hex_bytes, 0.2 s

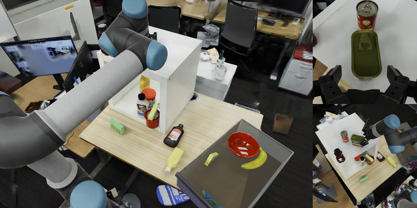R -68 467 817, -1 81 59, 100 -2 5, 76. Camera 975, 0 71 70, 100 0 0

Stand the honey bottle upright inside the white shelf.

88E7437A474B8788C31C1
